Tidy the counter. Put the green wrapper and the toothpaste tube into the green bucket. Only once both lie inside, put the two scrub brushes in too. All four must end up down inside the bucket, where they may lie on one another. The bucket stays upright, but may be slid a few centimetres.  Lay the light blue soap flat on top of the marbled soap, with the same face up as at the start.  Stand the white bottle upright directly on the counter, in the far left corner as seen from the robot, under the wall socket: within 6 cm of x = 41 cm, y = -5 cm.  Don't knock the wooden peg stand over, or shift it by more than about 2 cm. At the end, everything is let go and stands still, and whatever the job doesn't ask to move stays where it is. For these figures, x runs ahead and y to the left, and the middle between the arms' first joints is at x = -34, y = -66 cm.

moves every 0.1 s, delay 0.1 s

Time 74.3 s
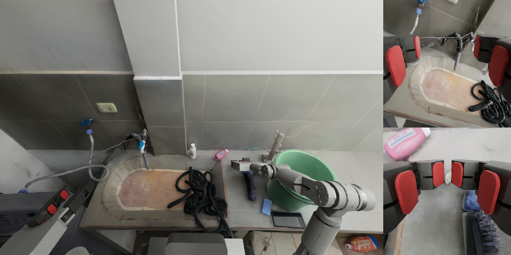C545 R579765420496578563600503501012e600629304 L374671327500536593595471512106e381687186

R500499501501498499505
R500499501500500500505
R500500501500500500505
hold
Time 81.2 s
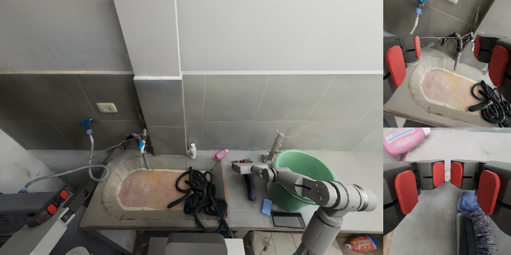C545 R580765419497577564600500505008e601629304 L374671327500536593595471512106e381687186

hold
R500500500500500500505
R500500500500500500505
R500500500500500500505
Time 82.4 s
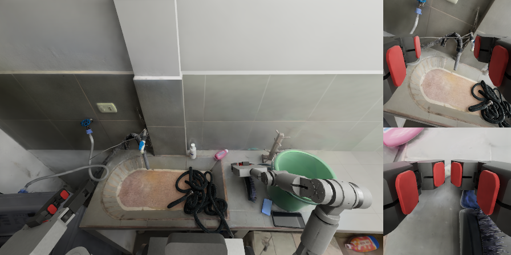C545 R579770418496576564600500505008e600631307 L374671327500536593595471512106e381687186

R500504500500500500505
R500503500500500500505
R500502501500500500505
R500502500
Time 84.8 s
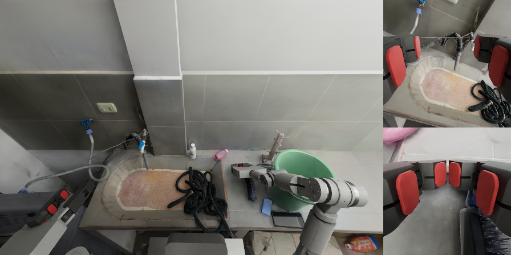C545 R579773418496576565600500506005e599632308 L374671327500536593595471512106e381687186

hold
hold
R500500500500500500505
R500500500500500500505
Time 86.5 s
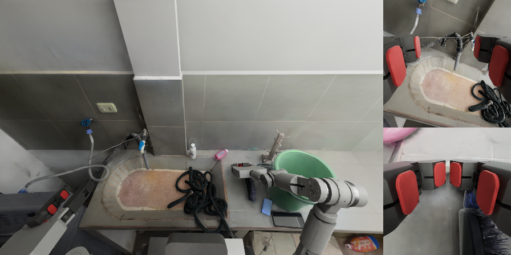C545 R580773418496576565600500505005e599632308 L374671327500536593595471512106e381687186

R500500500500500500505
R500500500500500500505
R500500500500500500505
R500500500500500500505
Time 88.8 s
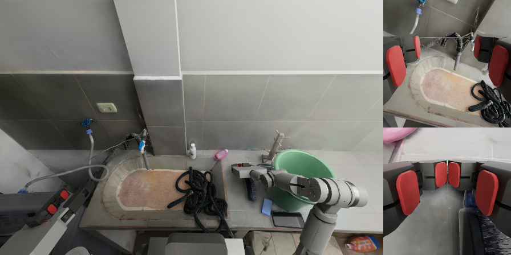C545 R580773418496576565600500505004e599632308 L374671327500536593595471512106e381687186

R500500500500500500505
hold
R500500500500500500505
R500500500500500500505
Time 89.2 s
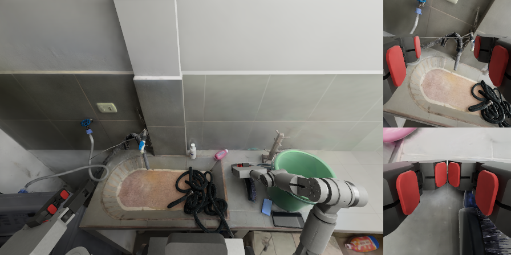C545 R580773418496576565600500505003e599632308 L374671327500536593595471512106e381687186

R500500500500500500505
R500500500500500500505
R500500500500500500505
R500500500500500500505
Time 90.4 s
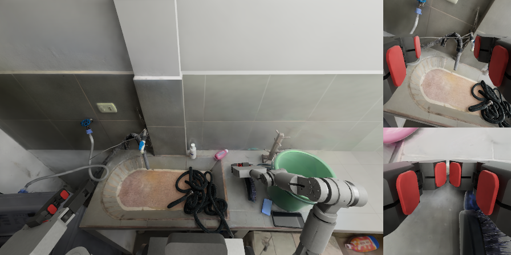C545 R580773419496576565600500506006e599633309 L374671327500536593595471512106e381687186

R498501506500498500505
R498501508500498500500
R498501508500497500505
R498501508500497500505
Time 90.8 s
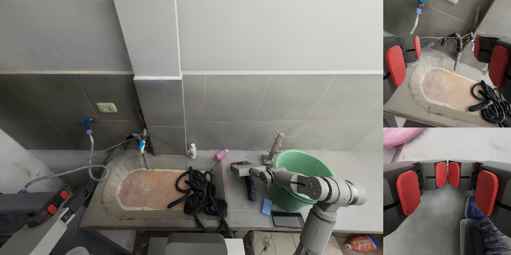C545 R579773422495576565600500508007e601634310 L374671327500536593595471512106e381687186

R500500500500500500500
R500500500500500500505
R498501503500498500505
hold
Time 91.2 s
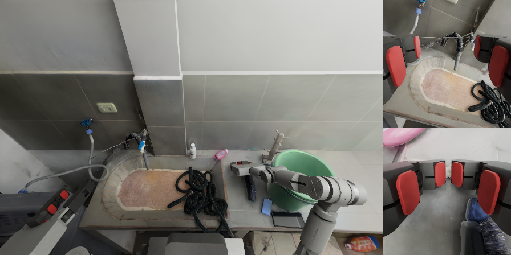C545 R578773423494576565600500510010e603635311 L374671327500536593595471512106e381687186

R500500500500500500505
R500500500500500500505
R501500500500500500505
R500500500500500500505
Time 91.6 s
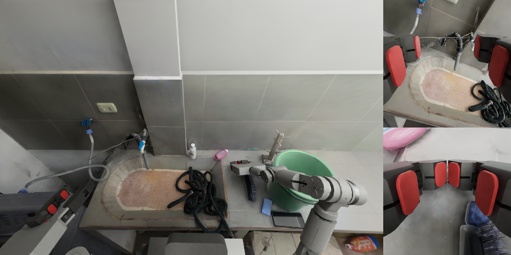C545 R578773423493576565599500510003e604635311 L374671327500536593595471512106e381687186

R500500500500500500505
R500500500500500500505
hold
hold
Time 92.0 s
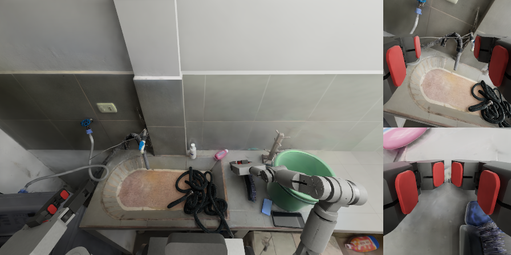C545 R578773423493576565600500510007e604635311 L374671327500536593595471512106e381687186

R500500500500500500505
R500500500500500500505
hold
R500500500500500500505
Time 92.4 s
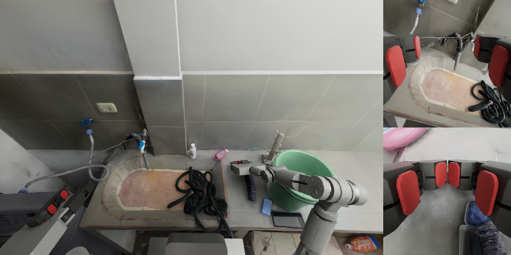C545 R578773423493576565600500510003e604635311 L374671327500536593595471512106e381687186

R500500500500500500505
R500500500500500500505
hold
R500500500500500500505
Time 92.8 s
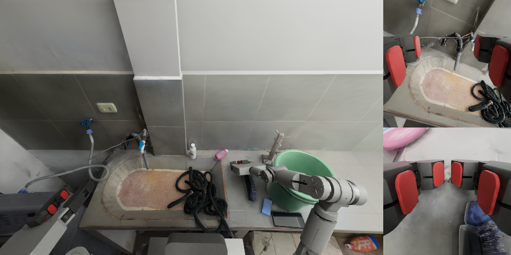C545 R578773423493576565600500510007e604635311 L374671327500536593595471512106e381687186

R500500500500500500505
R500500500500500500505
R500500500500500500505
R500500500500500500505
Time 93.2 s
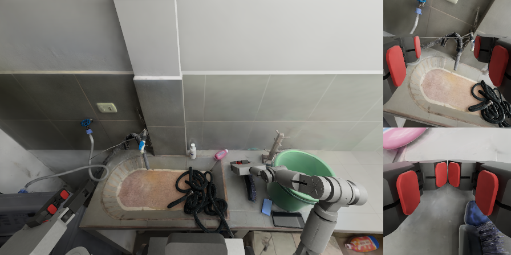C545 R579773423493576565600500510005e604635311 L374671327500536593595471512106e381687186

hold
R500500500500500500505
R500500500500500500505
hold
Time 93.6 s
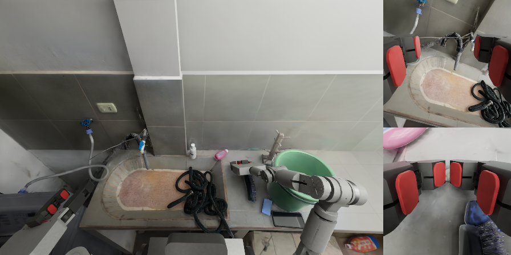C545 R578773423493576565600500510008e604635311 L374671327500536593595471512106e381687186

hold
hold
R500500500500500500505
R500500500500500500505
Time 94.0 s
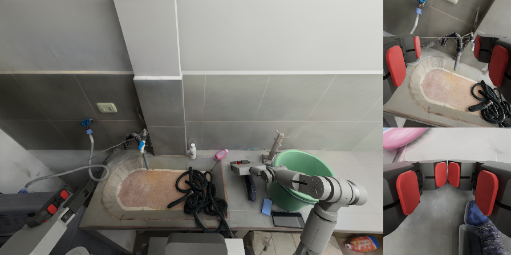C545 R579773423493576565600500510003e604635311 L374671327500536593595471512106e381687186

R500500500500500500505
R500500500500500500505
R500500500500500500505
R500500500500500500505
R500500500500500500505
R500500500500500500505
R500500500500500500505
R500500500500500500505
R500500500500500500505
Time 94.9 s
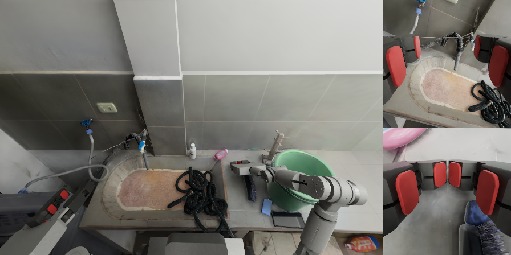C545 R578773423493576565600500510005e604635311 L374671327500536593595471512106e381687186

hold
hold
hold
R500500500500500500505
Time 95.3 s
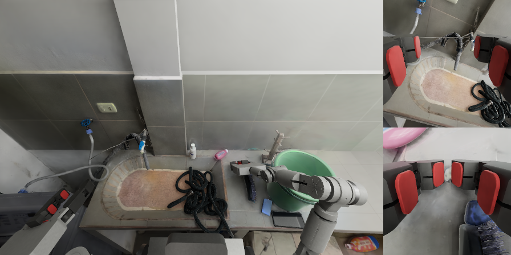C545 R579773423493576565600500510008e604635311 L374671327500536593595471512106e381687186

R500500500500500500505
R500500500500500500505
hold
hold
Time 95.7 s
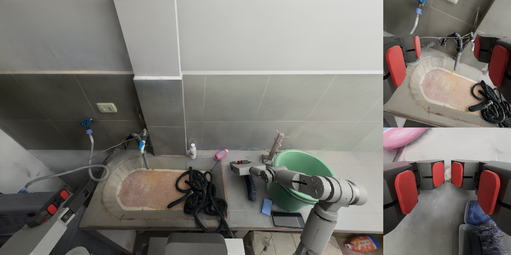C545 R579773423493576565600500510011e604635311 L374671327500536593595471512106e381687186

hold
R500500500500500500505
R500500500500500500505
R500500500500500500505
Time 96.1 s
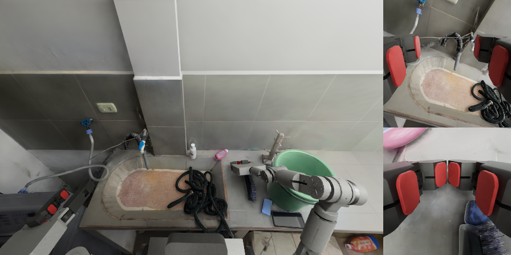C545 R578773423493576565600500510004e604635311 L374671327500536593595471512106e381687186

R500500500500500500505
hold
R500500500500500500505
R500500500500500500505
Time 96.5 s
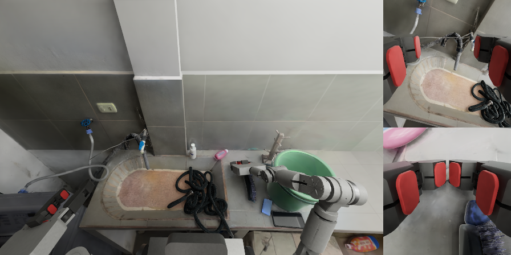C545 R578773423493576565600500510004e604635311 L374671327500536593595471512106e381687186

R500500500500500500505
R500500500500500500505
hold
hold
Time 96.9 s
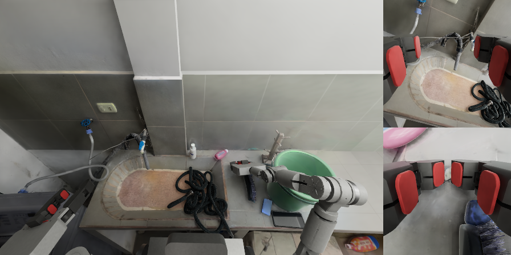C545 R578773423493576565600500510011e604635311 L374671327500536593595471512106e381687186

R500500500500500500505
R500500500500500500505
R500500500500500500505
R500500500500500500505
R500500500500500500505
R500500500500500500505
R500497499500500500505
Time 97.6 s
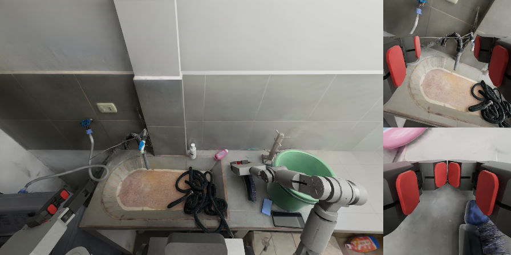C545 R578773423493576565600500510003e604635311 L374671327500536593595471512106e381687186

R500494498500500500505
R500488498500500500505
R500482498500500500505
R500479499
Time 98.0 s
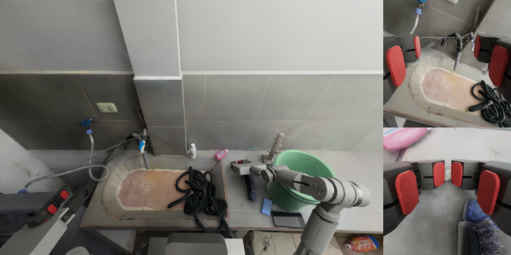C545 R579770422493576565600500510011e604633309 L374671327500536593595471512106e381687186

R500477500500500500505
R500487500500500500505
R500496500500500500505
R500500500500500500505
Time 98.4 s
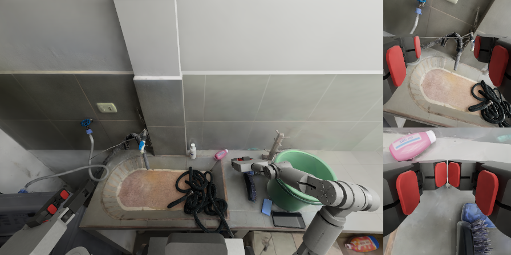C545 R578762423493576565599500510005e605630305 L374671327500536593595471512106e381687186

hold
R500499500500500500505
R500500499500500500505
R500500500500500500505
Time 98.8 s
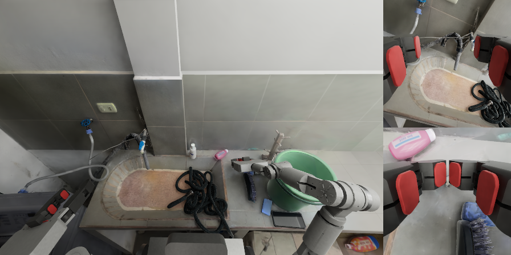C545 R578763422493576565599500510006e605630305 L374671327500536593595471512106e381687186

hold
R500500500500500500505
R500500500500500500505
R500500500500500500505
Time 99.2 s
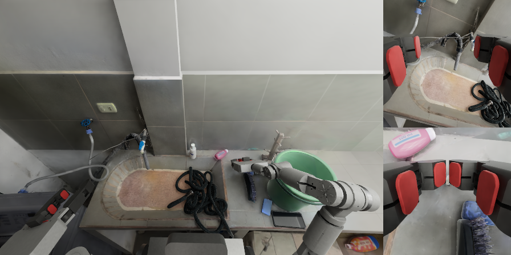C545 R578763422493576564599500510007e605630305 L374671327500536593595471512106e381687186

hold
R500500500500500500505
R500500500500500500505
hold
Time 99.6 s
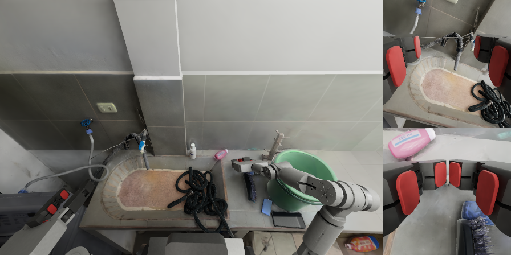C545 R578763422493576564599500510006e605630305 L374671327500536593595471512106e381687186

hold
R500500500500500500505
R500500500500500500505
R500500500500500500505
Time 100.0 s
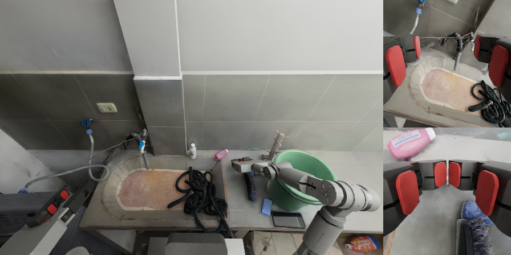C545 R578763422493576564599500510003e605630305 L374671327500536593595471512106e381687186

R500500500500500500505
R500500500500500500505
hold
R500500500500500500505
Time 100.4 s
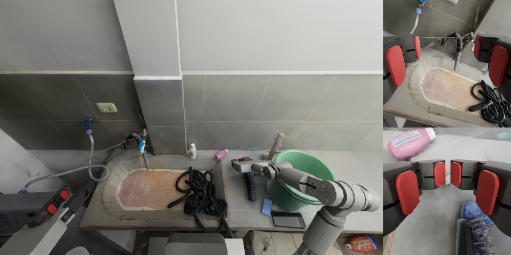C545 R578763422493576564599500510007e605630305 L374671327500536593595471512106e381687186

R500500500500500500505
R500500500500500500505
R500500500500500500505
hold
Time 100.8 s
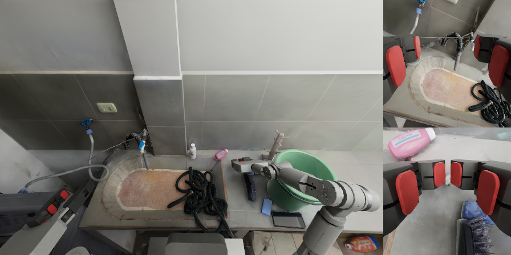C545 R578763422493576564599500510007e605630305 L374671327500536593595471512106e381687186

R500500500500500500505
R500500500500500500505
R500500500500500500505
R500500500500500500505
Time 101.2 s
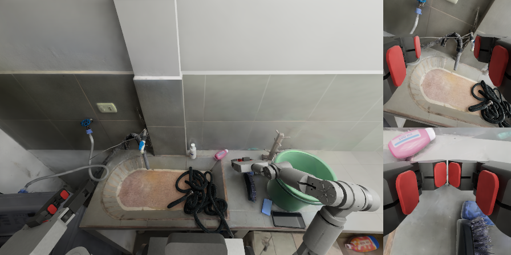C545 R578763422493576564599500510003e606630305 L374671327500536593595471512106e381687186

R500500500500500500505
hold
R500500500500500500505
R500500500500500500505
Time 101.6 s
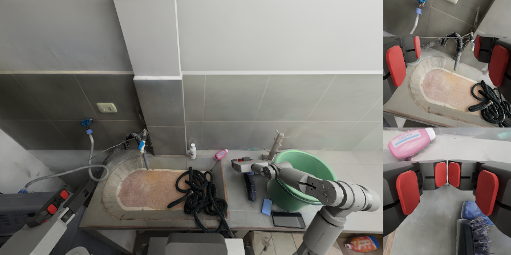C545 R578763422493576564599500510005e606630305 L374671327500536593595471512106e381687186

hold
R500500500500500500505
R500500500500500500505
hold
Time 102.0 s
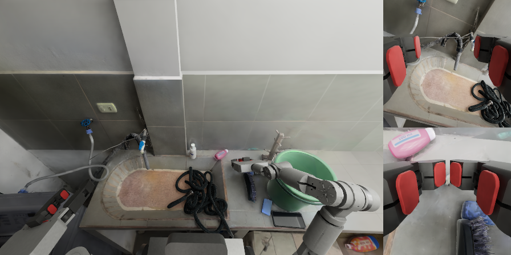C545 R578763422493576564599500510009e606630305 L374671327500536593595471512106e381687186

R500500500500500500505
R500500500500500500505
R500500500500500500505
R500500500500500500505
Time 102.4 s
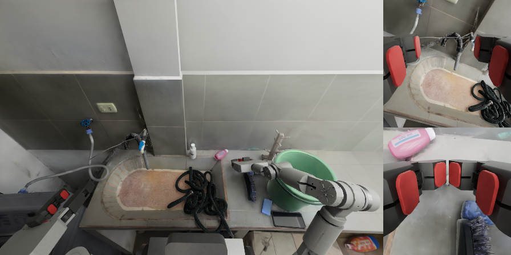C545 R579763422493576564599500510007e606630305 L374671327500536593595471512106e381687186

hold
R500500500500500500505
R500500500500500500505
R500500500500500500505
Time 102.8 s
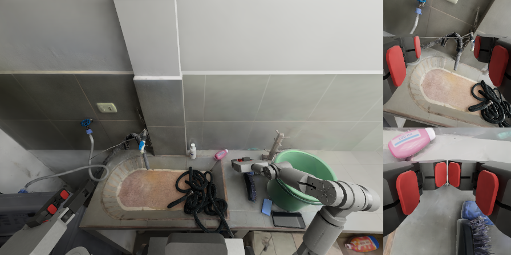C545 R578763422493576564599500510007e606630305 L374671327500536593595471512106e381687186

hold
R500500500500500500505
hold
R502508498500500500505
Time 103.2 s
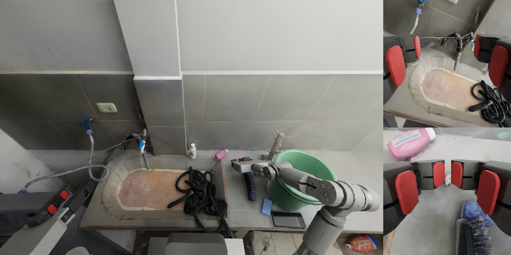C545 R579763422493576564599500510007e606630305 L374671327500536593595471512106e381687186

R504517495500500500505
R503518496500500500505
R502517496499500499505
R501512498499500499505
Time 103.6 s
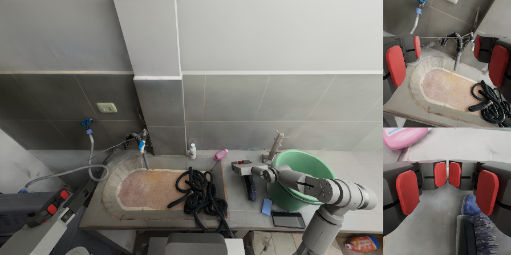C545 R579769420493577564599500510007e605632307 L374671327500536593595471512106e381687186

R500509500
R500506500500500501505
R500505500500500501505
R500502501500500500505
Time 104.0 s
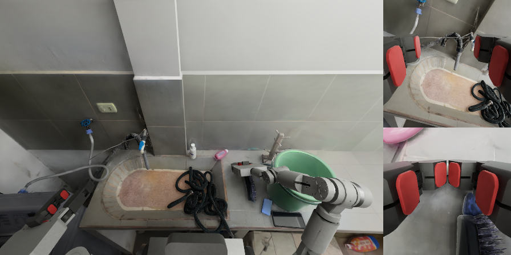C545 R579772420493577564599500511005e605633309 L374671327500536593595471512106e381687186

R500502501500500500505
R499501502500499500505
R498500504500498500505
R497500505500498500505
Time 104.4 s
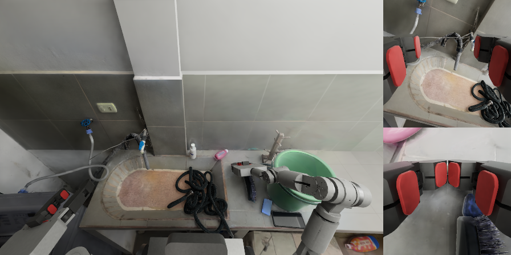C545 R579773421493577564599500511004e606634310 L374671327500536593595471512106e381687186

R497501505
R498501506500498500505
R498501506500497500505
R498501505500498500505
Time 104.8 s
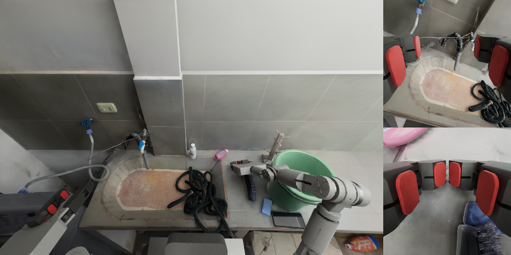C545 R578773424491577564599500514007e608636312 L374671327500536593595471512106e381687186

R498500505500498500500
R497500505500498500505
R497501505500498500505
R498501506500498500500
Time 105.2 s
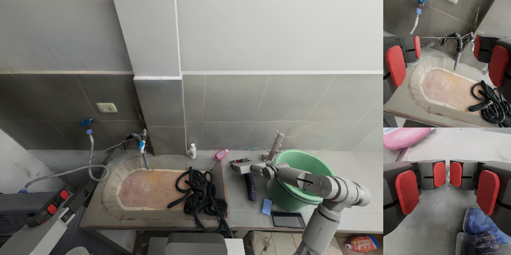C545 R577773426489576564599500517009e611638313 L374671327500536593595471512106e381687186

R498500506500498500505
R498500505500498500505
R498501505500498500505
R498501505500498500505
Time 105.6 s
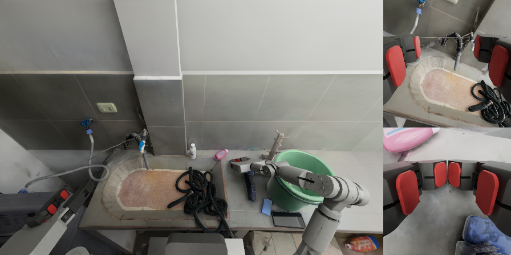C545 R576773428487576563598500520003e614640314 L374671327500536593595471512106e381687186

R498501504499498500505
hold
R500500500500500500505
R500497498500500500505
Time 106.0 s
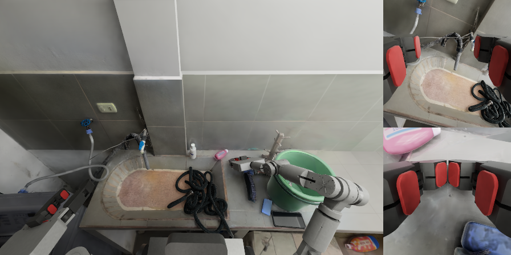C545 R576773430486577563598500522005e616642315 L374671327500536593595471512106e381687186

R501495495500500500505
R502488495500500500505
R501482495
R501477495
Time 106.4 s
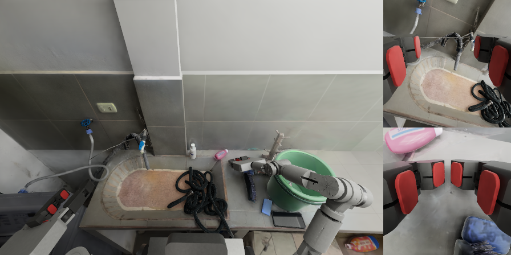C545 R576770428486577562597500522010e617639313 L374671327500536593595471512106e381687186

R501474496500500500505
R500485498500500500505
R500496500500500500505
R500500500500500500505
